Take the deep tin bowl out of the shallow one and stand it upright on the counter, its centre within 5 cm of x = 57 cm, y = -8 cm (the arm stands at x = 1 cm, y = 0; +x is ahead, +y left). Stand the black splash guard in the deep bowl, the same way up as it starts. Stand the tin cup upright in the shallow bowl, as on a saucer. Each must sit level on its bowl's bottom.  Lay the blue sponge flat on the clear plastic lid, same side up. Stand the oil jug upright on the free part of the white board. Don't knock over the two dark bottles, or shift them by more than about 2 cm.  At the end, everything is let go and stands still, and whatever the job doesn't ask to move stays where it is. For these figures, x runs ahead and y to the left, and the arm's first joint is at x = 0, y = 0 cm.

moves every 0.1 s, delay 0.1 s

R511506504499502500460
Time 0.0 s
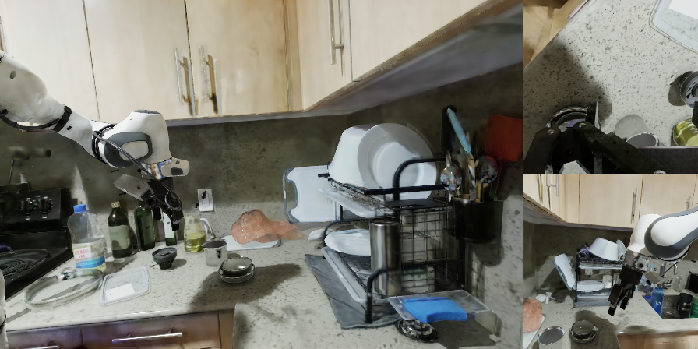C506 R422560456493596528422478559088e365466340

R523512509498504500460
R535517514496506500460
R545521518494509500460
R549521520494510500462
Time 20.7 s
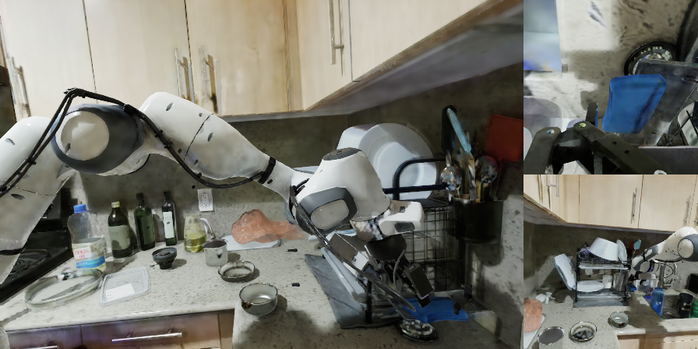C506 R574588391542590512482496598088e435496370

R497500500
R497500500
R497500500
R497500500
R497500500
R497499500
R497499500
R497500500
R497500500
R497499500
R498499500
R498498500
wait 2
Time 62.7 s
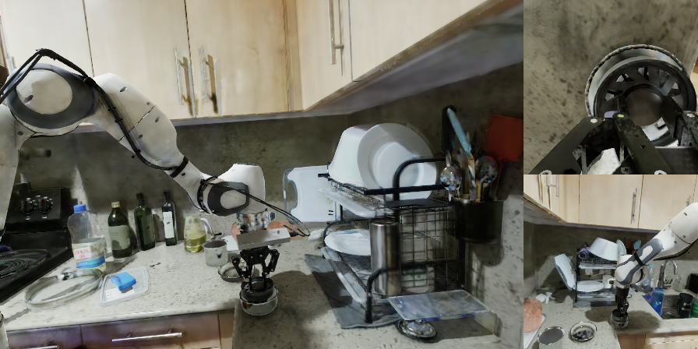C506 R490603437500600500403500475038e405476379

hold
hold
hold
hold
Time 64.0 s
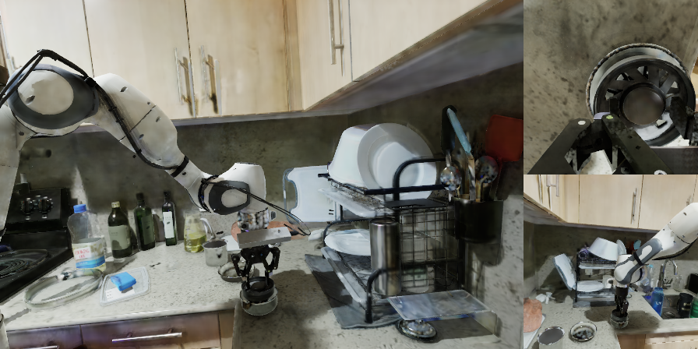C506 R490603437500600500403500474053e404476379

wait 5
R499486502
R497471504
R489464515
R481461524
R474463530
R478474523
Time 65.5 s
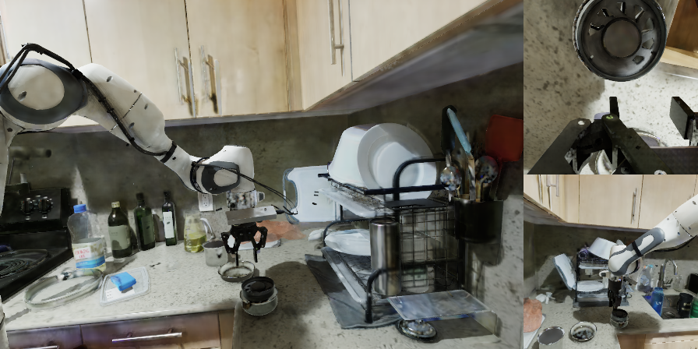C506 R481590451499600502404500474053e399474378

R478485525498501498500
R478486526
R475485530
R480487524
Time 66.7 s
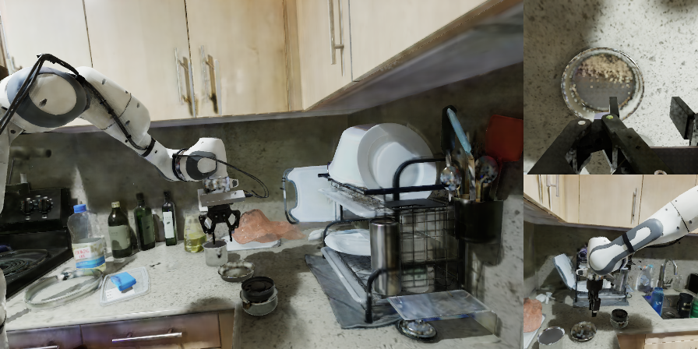C506 R459583478501600503404502473053e394474384

R483497530498501498500
R483498532498502498500
R480498536498502498500
R484498529498501498500
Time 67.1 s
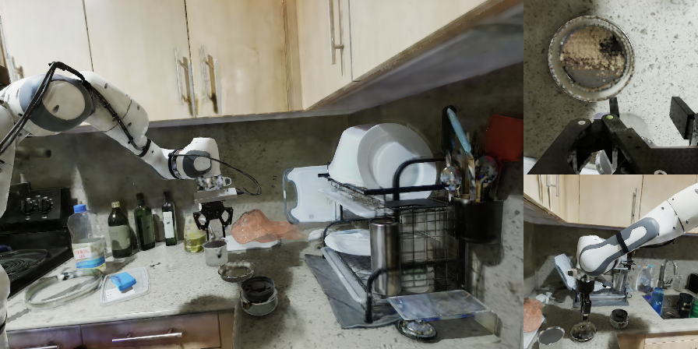C506 R452582487501600503404502474053e393476388

R483499531498501498500
R483500532498501498500
R480500537498502497500
R485500530498502497500
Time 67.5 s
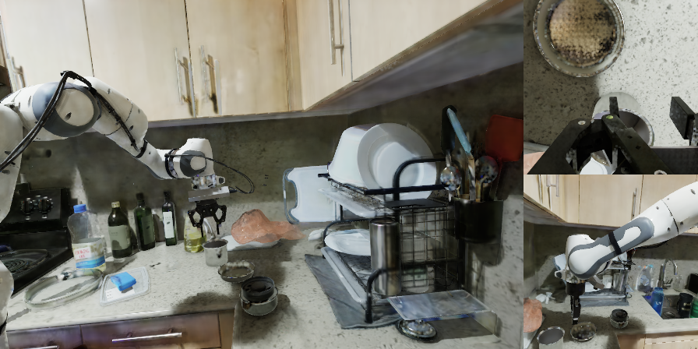C506 R444582498502600503404503474053e393479393

R484503532498501498500
R485505530498501498500
R486506530498501498500
R487506528498502498500
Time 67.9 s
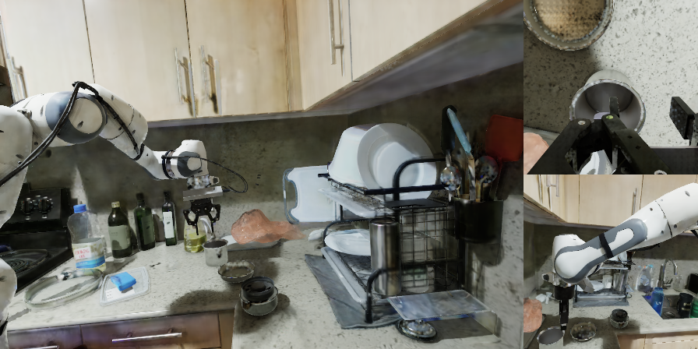C506 R438584507503600503404503473053e392482398

R492503520498502498500
R496505516498502498500
R498506512
R499508510
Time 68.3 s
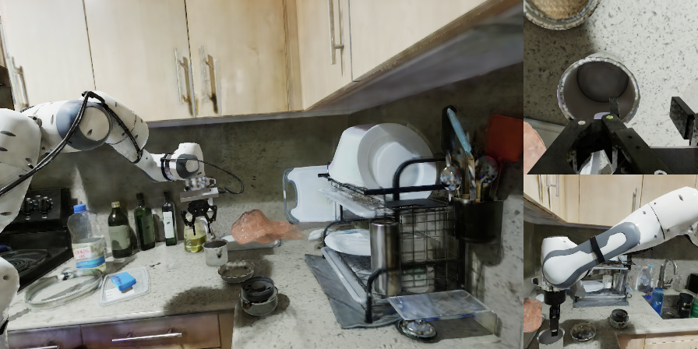C506 R434586512503600502404503474053e392485402

R499508508
R499507508
R499506508
R499505508
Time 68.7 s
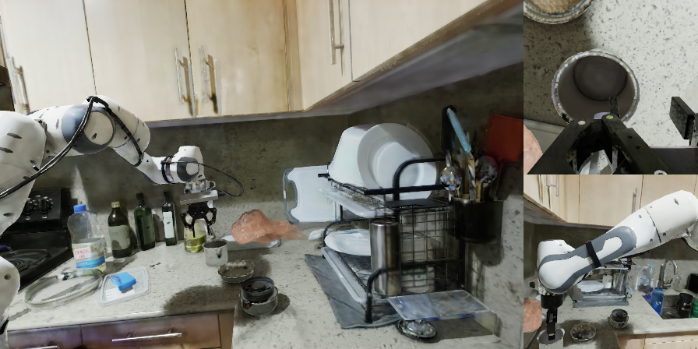C506 R433588513503600501404503474053e392487404

R499505508
R500503507
R501501506
R502500505
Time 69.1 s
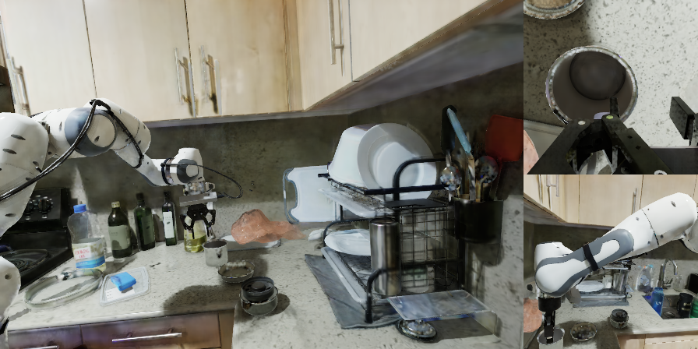C506 R432590515503600501403503474053e392488406

R503499504
R503498503
R502499503
R501499501
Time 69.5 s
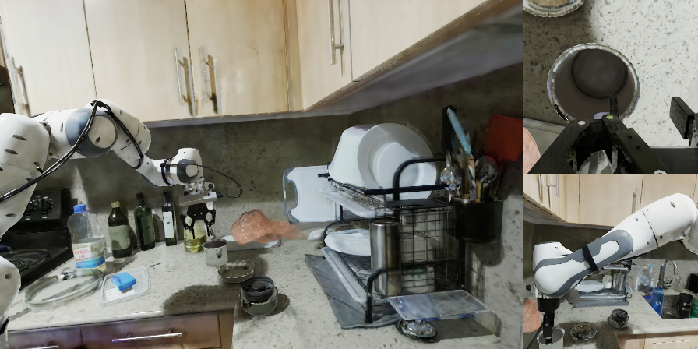C506 R432590516504600501403505475053e392488406

R501500500
hold
R502500499
hold
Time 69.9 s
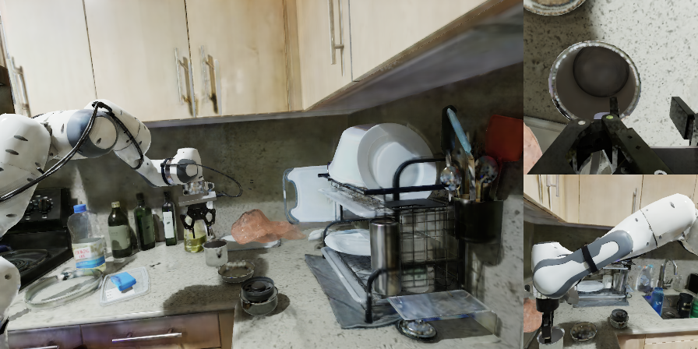C506 R433590516505600501403505475053e393489406

hold
hold
hold
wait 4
R501510498500499500477
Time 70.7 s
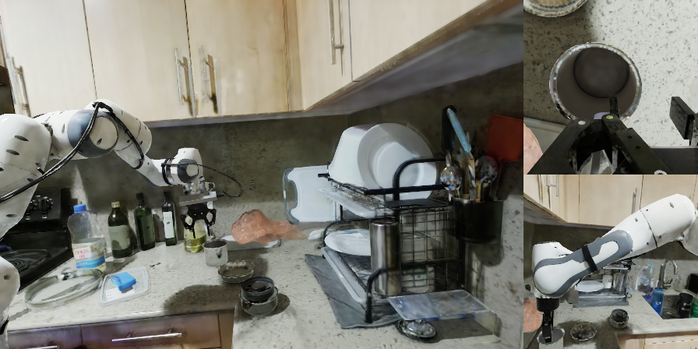C506 R433590516505600501403505475053e393489406

R501519497500499500477
R501520496500499500480
R502522498501499499491
R502520499
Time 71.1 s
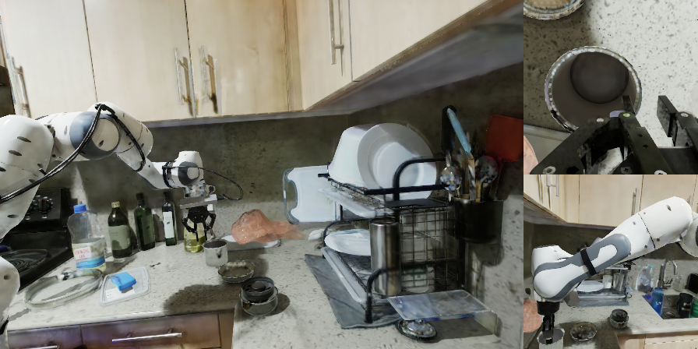C506 R433594515504600499403504475029e393490407

R501518499
R501516499
R501513499
R501512499
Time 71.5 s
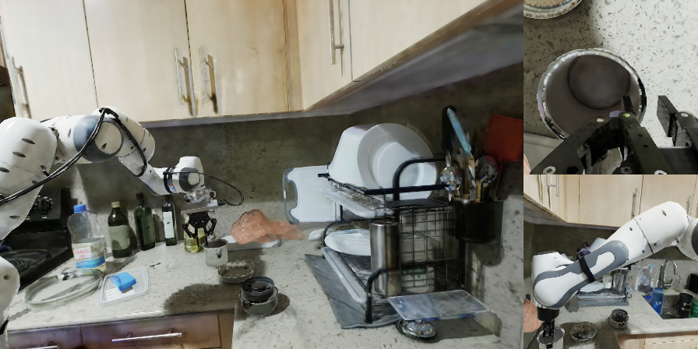C506 R433599515504600499403504475030e394491409

R501511499
R501511498
R501511498
R501508498
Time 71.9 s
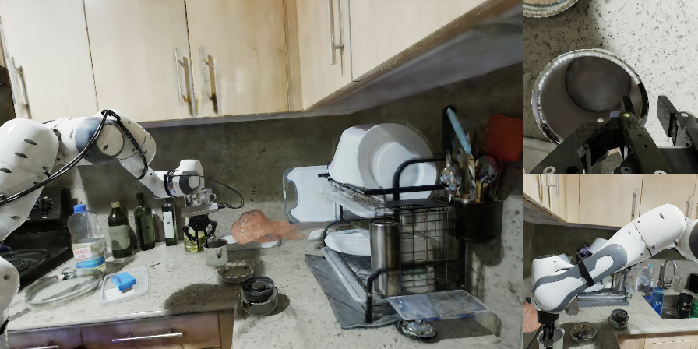C506 R433602515504600499403504475030e394492410

R501505498
R501503498
R501502498
R501501497
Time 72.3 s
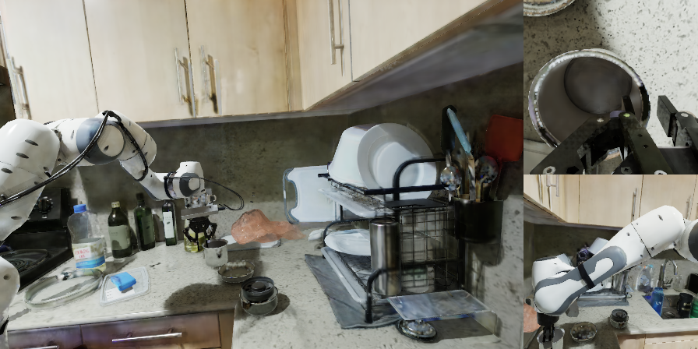C506 R433603516504600500403504474030e394493410

R501500497
R500498497
R500496497
R500496497
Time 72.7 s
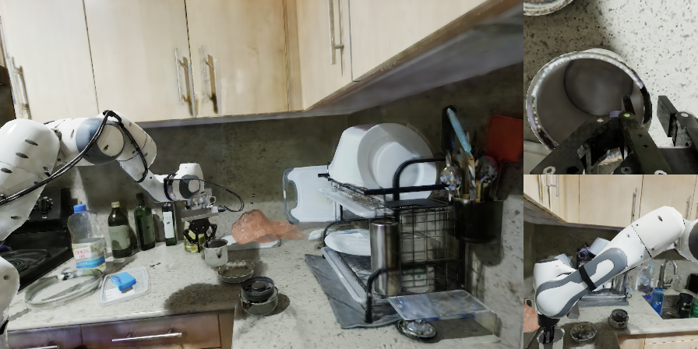C506 R433604515505600501403505474030e394492409

R500497498
hold
hold
hold
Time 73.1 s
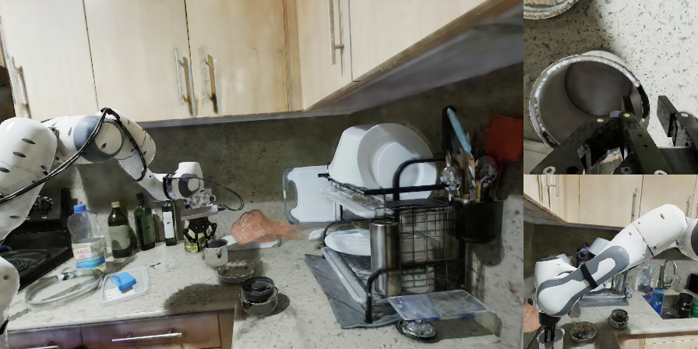C506 R433603515505600501403505475030e394491409

hold
hold
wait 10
R501501501500500501470
R501501501500500501470
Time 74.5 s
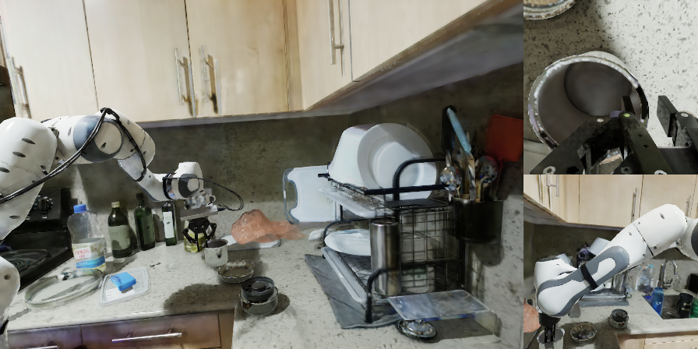C506 R433603514505600501403505474028e394491409

R500501501500500501474
R500500502500500501484
R500500502500500501491
R500500502500500501491
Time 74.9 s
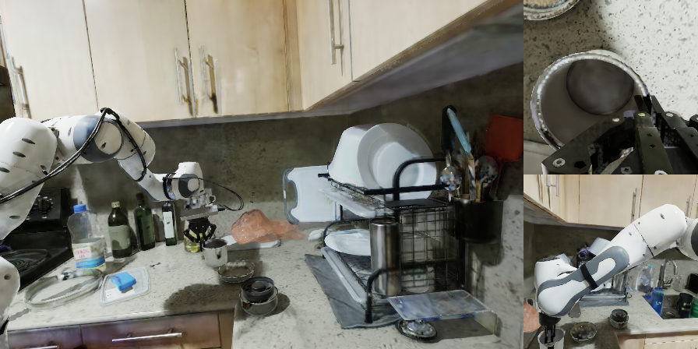C506 R433603514505600501403505474009e394492409

R500500501500500501491
R499500501
hold
hold
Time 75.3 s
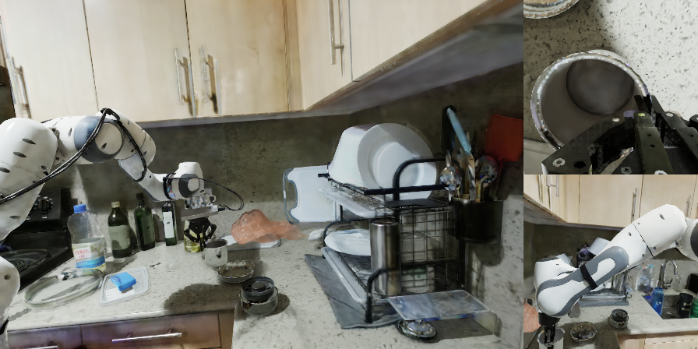C506 R433603515505600501403505474009e394492409

hold
R500487497
R502474495
R514463481
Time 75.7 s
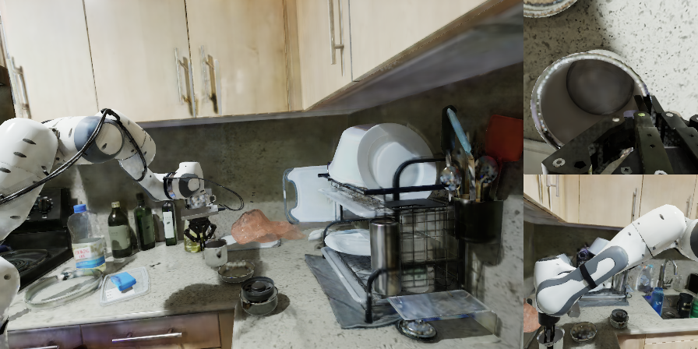C506 R433603515505600501403505474009e394491409

R525455466
R531460455
R531470448
R526480446
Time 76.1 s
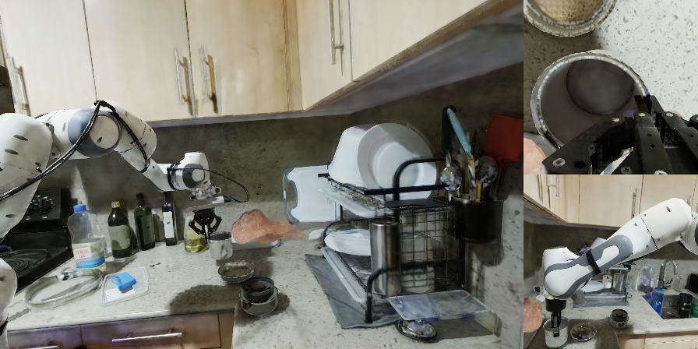C506 R441593510504600501403504474009e395488404

R522489447
R518493452
R516495458
R513495465
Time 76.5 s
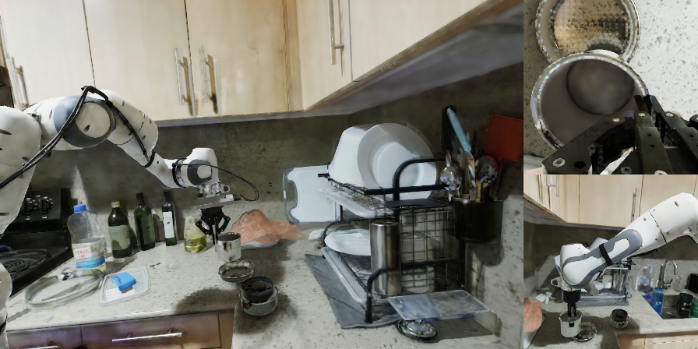C506 R451591497503600499403503474009e397483398

R506495475503500498491
R504495479503500498491
R503495481503500498491
R504496482
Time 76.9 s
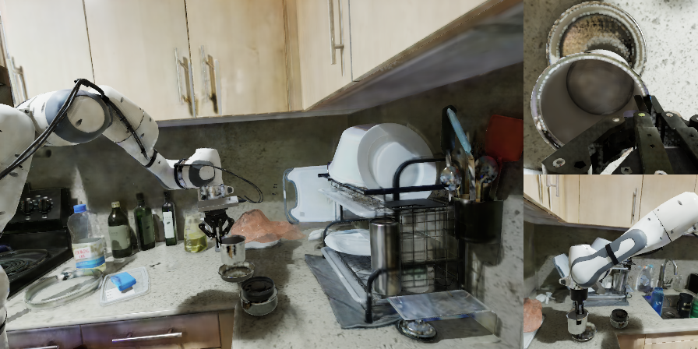C506 R455592491503600499403503474009e397481394

R504496483
R504495484
R503495485
R503495485
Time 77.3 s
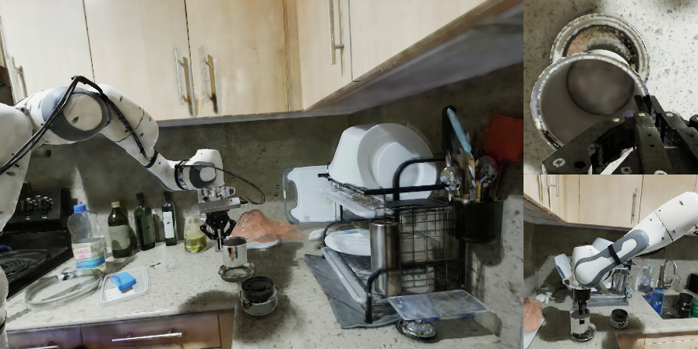C506 R457592488503600499403503474009e397480393

R503495485
R502495487
R500494490
R498493492
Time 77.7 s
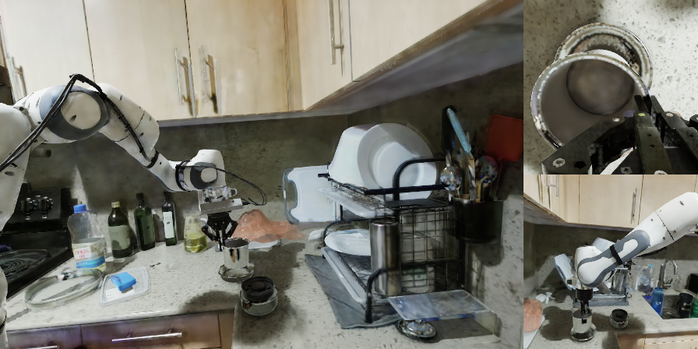C506 R458593486503600499403503474009e398480392

R498493493
R498493493
R498494493
R497495493
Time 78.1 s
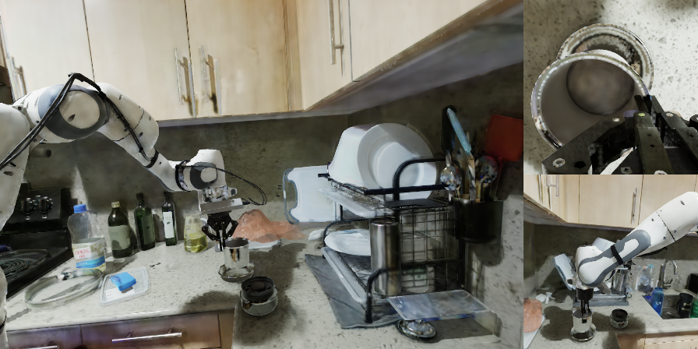C506 R458592486504600500403504474009e397479392

R497496494
R498498496
hold
hold
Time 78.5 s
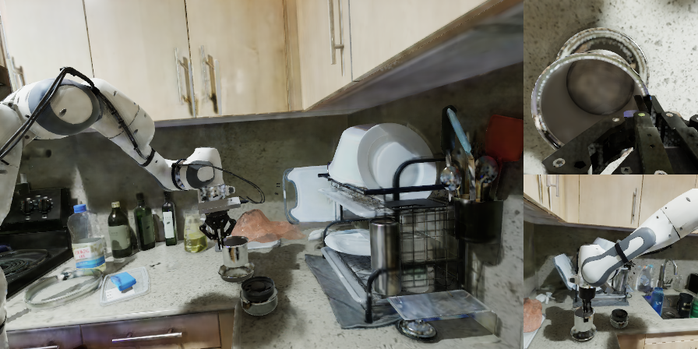C506 R457590484505600502403505475009e396477389

R502502501
R502502502
R502502502
R502502502
R502502502
R502502502
R501502502
R501501502
R501501502
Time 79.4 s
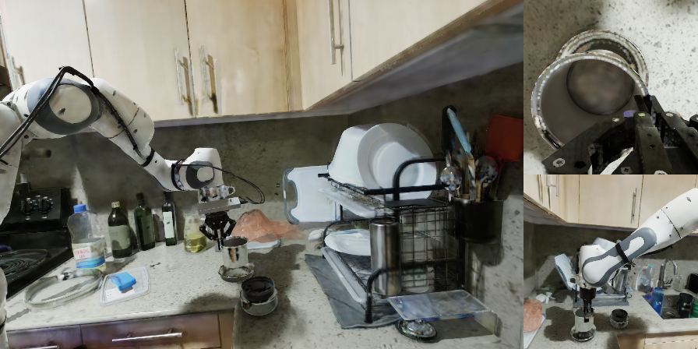C506 R457591483505600502403505475009e396477389

R501500502
R501500502
R501499502
R501499502
hold
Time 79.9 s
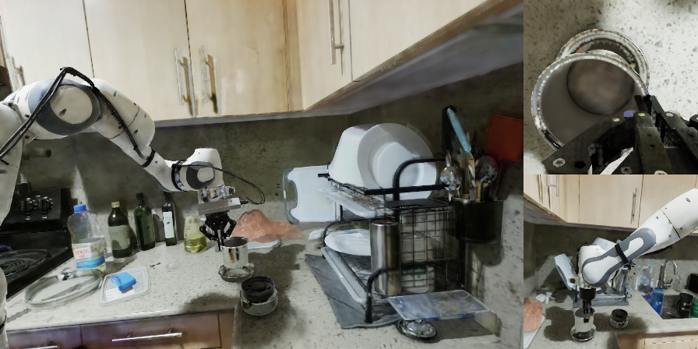C506 R457591484505600502403505475009e396477389

hold
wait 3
R499509499
R499516499
R499518500
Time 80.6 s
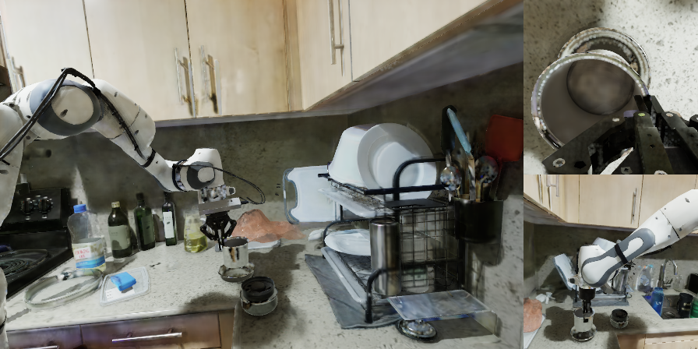C506 R458592484505600502403505475009e396478390

R499519500
R499518500
R499515500
R499513499
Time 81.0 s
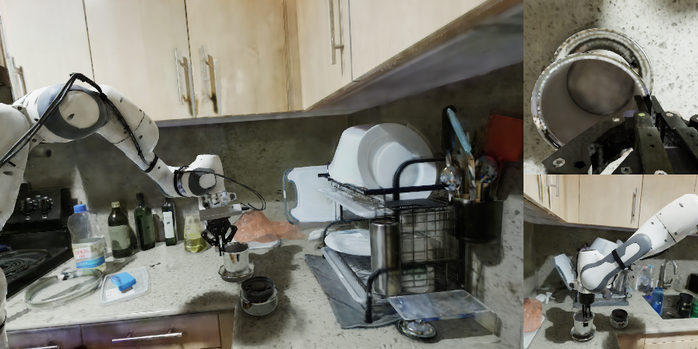C506 R458598484504600501403504475009e398480392

R499511499
R498510498
R498510498
R498510498
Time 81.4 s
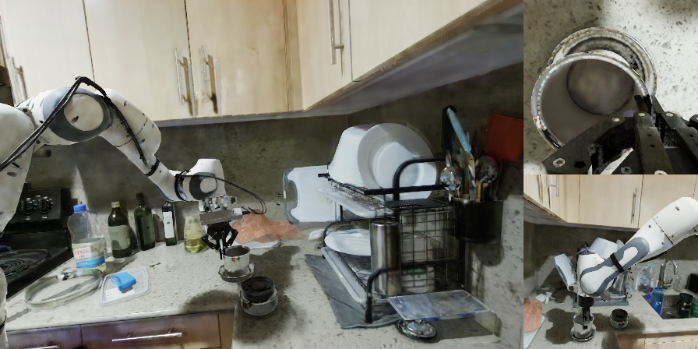C506 R458600485504600501403504475009e398481393

R498508497
R498505497
R497503497
R497502497
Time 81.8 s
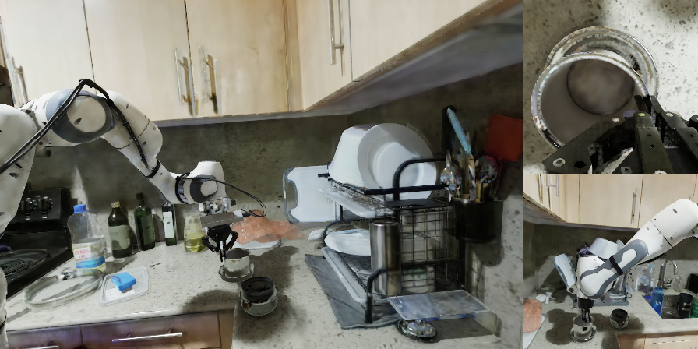C506 R458602485504600501403504474009e399481394

R497502497
R497502497
R497501496
R497501495
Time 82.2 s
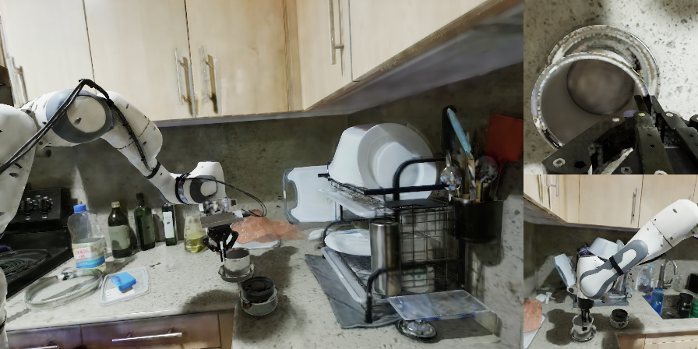C506 R458602485505600502403505474009e399481394

R497501495
R497501495
R497501496
R498501497
